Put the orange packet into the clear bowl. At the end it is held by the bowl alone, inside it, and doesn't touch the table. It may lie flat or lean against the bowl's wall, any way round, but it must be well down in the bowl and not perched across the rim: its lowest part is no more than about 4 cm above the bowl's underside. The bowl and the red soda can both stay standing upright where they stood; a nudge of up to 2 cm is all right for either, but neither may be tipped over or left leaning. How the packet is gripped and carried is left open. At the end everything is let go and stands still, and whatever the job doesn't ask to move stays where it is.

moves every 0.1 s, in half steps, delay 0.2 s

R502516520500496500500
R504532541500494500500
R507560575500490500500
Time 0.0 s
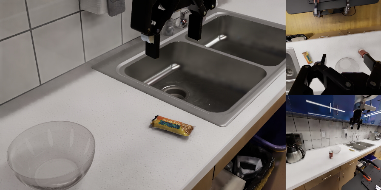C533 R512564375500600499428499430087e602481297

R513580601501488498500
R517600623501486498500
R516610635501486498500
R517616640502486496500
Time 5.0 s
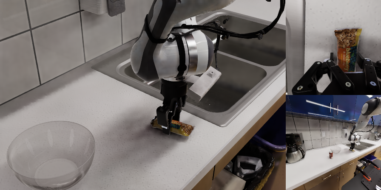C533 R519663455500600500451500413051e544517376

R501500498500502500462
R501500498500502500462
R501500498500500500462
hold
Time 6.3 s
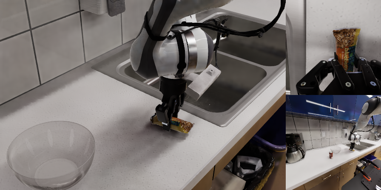C533 R518660456499600501450500414038e545515375

R406364408496498494490
R397382395497498492490
R390410390497500492490
R390430390499500493490
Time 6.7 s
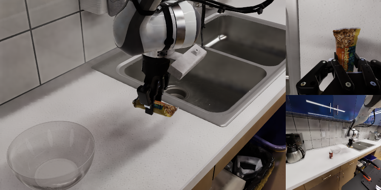C533 R503643450497600501450499413038e544506366

R390450395499500493490
R389462398499500493490
R385472401499500493490
R379478405499500493490
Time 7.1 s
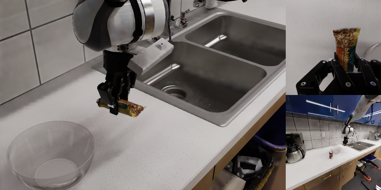C533 R484634436497600500450499414038e540500357

R382484415501498494490
R386492426501498492490
R404502444501500492490
R420510457501500492490
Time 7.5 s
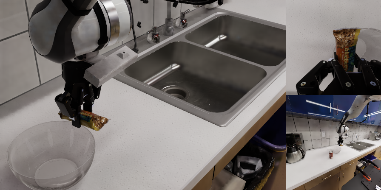C533 R464631420497600500450498414038e535500350

R445512477501500492490
R462510488501500492490
R481506498501498492490
R491500505501498492490
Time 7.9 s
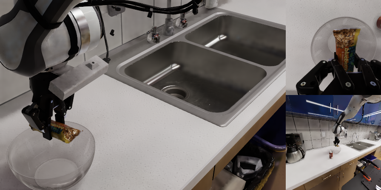C533 R450632410497600499450498414038e529503348

R499496506503498493490
R501494507502498494490
R502494505502498494490
R503494503501498494490
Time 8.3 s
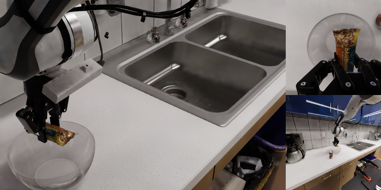C533 R447633409497600499450498414038e528505348

R503496503501500494490
R503498503
R501500503
hold
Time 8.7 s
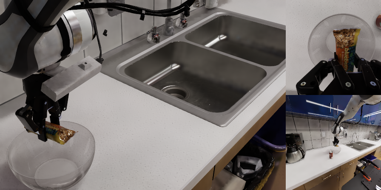C533 R447632409499600499450499413038e528505348

hold
hold
hold
hold
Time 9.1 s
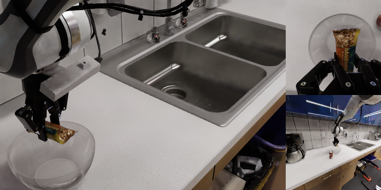C533 R447633410500600500450500413038e527505348

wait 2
R499528502
R498558504
R498596506
R492626508
R490632509
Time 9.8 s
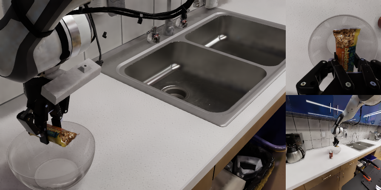C533 R448636409502600499450500413038e526507348

R486628507
R482600506499500506490
R481572505499500508490
R479540504499502508490
